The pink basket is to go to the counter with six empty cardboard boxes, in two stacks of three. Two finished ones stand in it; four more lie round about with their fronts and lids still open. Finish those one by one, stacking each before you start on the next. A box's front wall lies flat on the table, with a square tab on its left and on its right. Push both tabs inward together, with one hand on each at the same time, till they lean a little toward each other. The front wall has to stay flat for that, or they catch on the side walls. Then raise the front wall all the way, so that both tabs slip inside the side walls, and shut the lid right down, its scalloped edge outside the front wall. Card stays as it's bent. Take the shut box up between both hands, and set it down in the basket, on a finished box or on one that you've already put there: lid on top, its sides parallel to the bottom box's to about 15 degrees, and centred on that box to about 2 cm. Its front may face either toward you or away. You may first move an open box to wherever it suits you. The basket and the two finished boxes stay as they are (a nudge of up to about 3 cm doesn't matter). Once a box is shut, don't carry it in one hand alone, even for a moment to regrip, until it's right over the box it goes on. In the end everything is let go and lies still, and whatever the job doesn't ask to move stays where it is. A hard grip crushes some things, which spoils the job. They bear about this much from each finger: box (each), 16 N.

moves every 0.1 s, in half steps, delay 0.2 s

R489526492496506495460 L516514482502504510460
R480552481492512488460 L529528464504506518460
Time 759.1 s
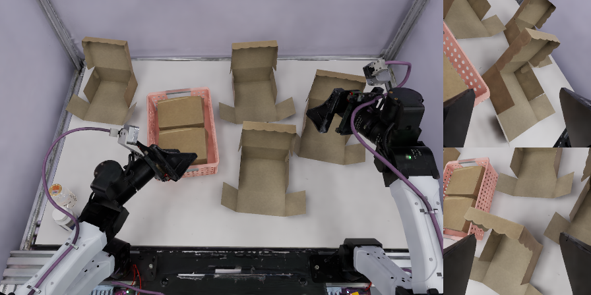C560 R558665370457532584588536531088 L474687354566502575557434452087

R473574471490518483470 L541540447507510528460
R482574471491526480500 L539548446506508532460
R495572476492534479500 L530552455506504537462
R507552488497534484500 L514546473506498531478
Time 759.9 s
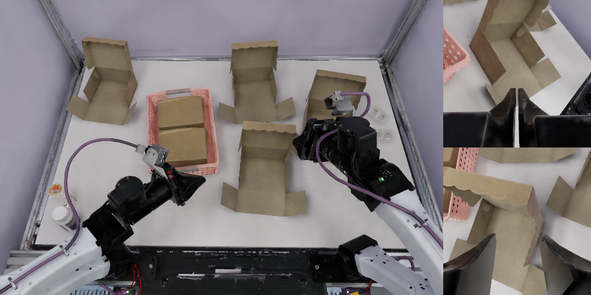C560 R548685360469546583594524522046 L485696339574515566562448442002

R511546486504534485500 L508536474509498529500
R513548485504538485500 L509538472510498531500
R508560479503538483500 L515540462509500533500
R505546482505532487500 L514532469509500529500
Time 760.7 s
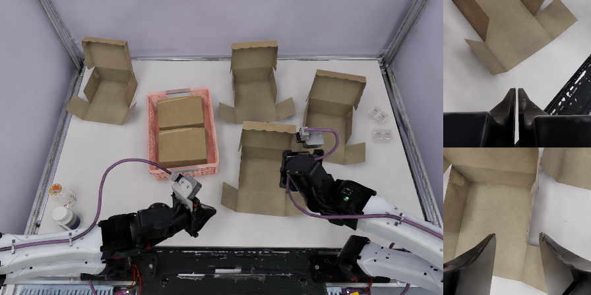C560 R543704351491553584599508506046 L492711324574534558567470432002

R512518506508520494500 L510484493507496506500
R512512507509518496500 L512476497507496501500
R511508508509516496500 L514472496506496499500
R506506508509516496500 L514474496506496499500
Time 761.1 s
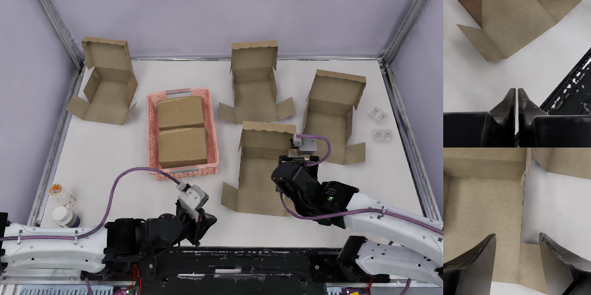C560 R543711350500555583600502498046 L492715320572539558568478430002

R507508506509514496500 L515472495504496500500
R507508506509514496500 L515474495
R510502506509512496500 L513470498503496496500
R511496508510510498500 L512470501502494495500
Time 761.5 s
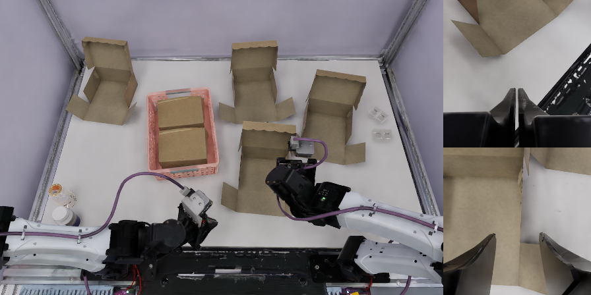C560 R543714350504555583600500495046 L493716318571541557568483429002

R511492508510510498500 L512468506501494493500
R511490508508508498500 L512466506500494491500
R508488507508508498500 L512466506500496491500
R508490507508508498500 L512466506500496491500
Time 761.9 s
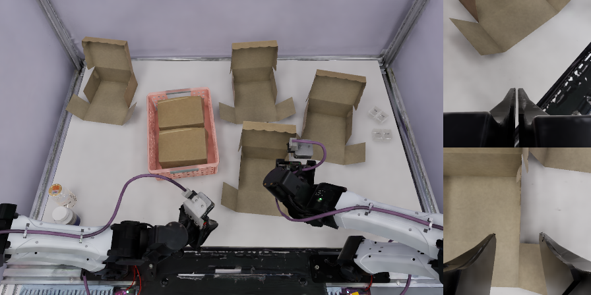C560 R543715350506555584600499494046 L493716317570542558568484428002

R508490507508506498500 L511470504501496493500
R504492505505504497500 L506482504502496495500
R502496504 L501494502
hold
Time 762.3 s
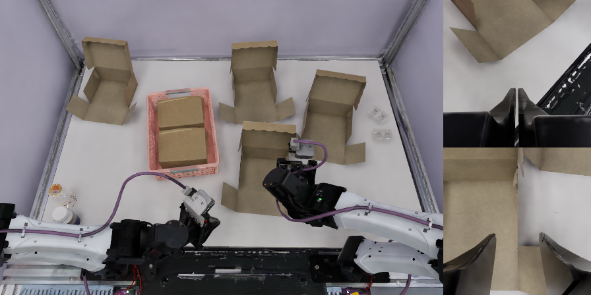C560 R544714351508552585600499491046 L494712318571539559569482429002

hold
hold
hold
hold
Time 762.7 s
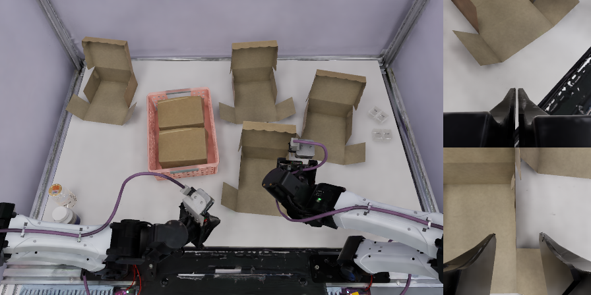C560 R544714351510551585599498490046 L494712318570538560569482430002

hold
R497504504
R497510508
R498520514
R500530518
R504540522
R504544522
R499544525
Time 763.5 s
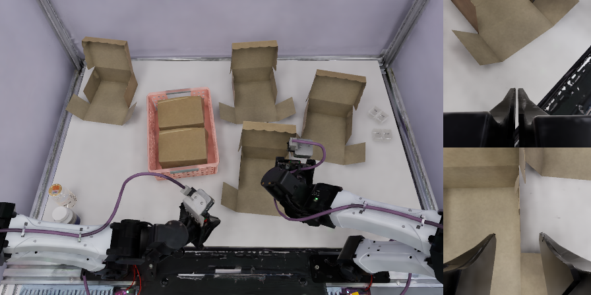C560 R544716353510550586599499489046 L494712318570538560569482430002

R496544524496494502500
R495544527497494504500
R495542527497492504500
R493530519497492504460
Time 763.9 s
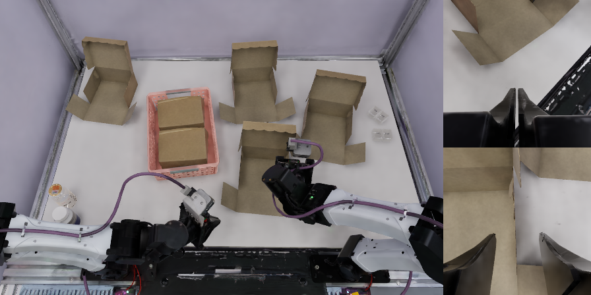C560 R545722356512550586599498487046 L494712318570538560569482430002

R490516511499492503460
R488506503499492503472
R494506501498492501500
R496508497496494500500
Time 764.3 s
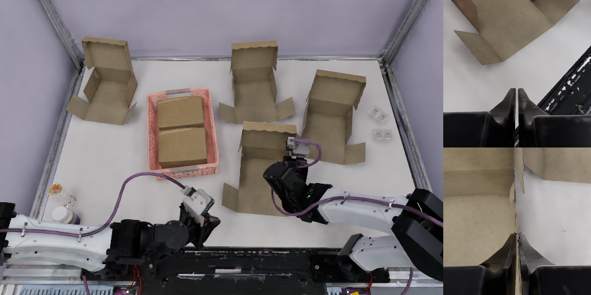C560 R545726359512550586599499487003 L494712318570538560569482430002

R496510497496494500500
R496510497496494500500
R497490495496490500500
R497472495495488498500
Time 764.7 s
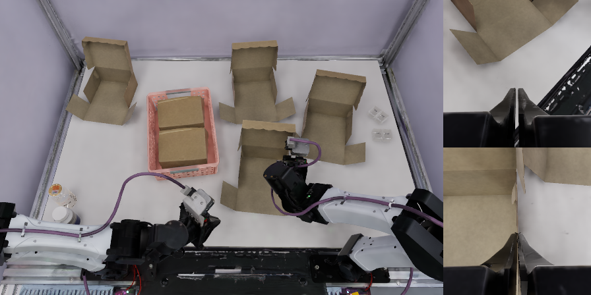C560 R544725360510550586599500488002 L494712318570538560569482430002

R495476494498474496500
R496484497502464495500
R498498505504456494500
R498508510504450494500
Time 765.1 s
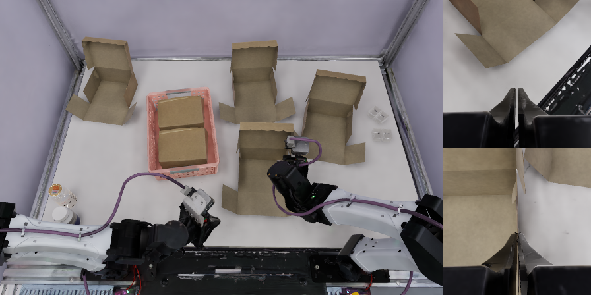C560 R544724359504551586600499496002 L494712318570538560569482430002

R483490521504446498500
R472480524502440499500
R460486519500446500500
R453496513501456502500
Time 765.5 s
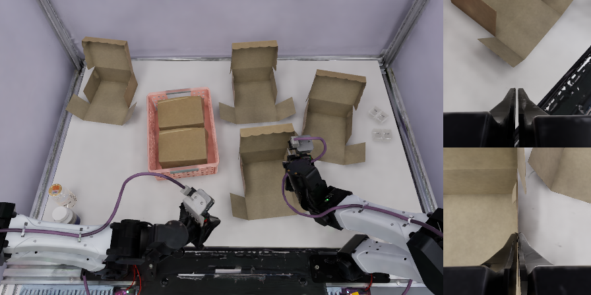C560 R546725361489551585599498514002 L495712318570538560569482430002

R449500509500466504500
R452504507500474504500
R461504505497478504500
R465504506497480504500
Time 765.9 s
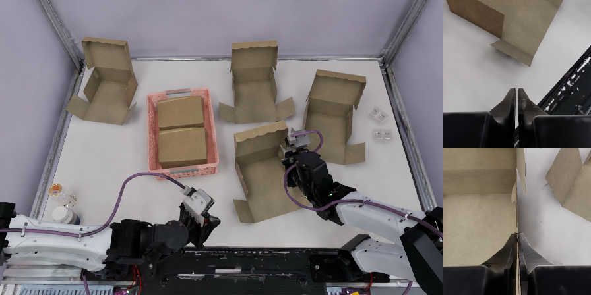C560 R544725364476551582595498530002 L495712318570538560569482430002

R466508503497480504500
R465512501495480504500
R469510499495484503500
R500500500500500500500
